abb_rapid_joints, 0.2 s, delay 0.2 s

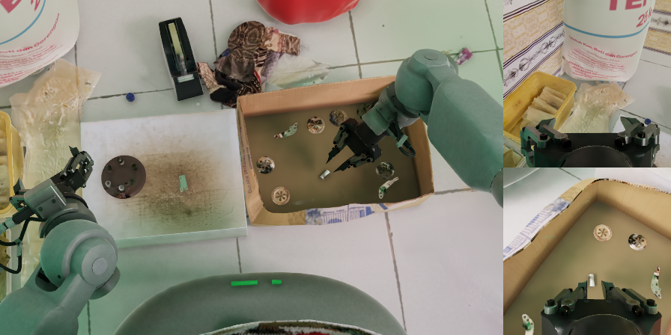R joints -12 65 -48 42 -12 33 -59, 439 -139 54, -24 40 -88, 76 65 9, 21. L joints 82 -57 -16 -116 -60 13 -64, 385 369 230, 60 43 -67, 59 -81 0, 96. Camera 114 15 1253, 26 1 -97, 2 -100 0
T_ROB_R: MoveAbsJ [-12.0,65.0,-48.3,41.7,-11.6,32.5,-59.2], vmax, fine, tool0;
T_ROB_R: g_MoveTo 20.6;
T_ROB_L: MoveAbsJ [82.4,-57.0,-15.6,-115.8,-60.4,13.1,-63.8], vmax, fine, tool0;
T_ROB_L: g_MoveTo 96.1;

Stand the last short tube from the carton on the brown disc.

T_ROB_R: MoveAbsJ [-11.1,68.4,-49.6,37.5,-12.9,32.5,-60.4], vmax, fine, tool0;
T_ROB_R: g_MoveTo 21.1;
T_ROB_L: g_MoveTo 96.5;
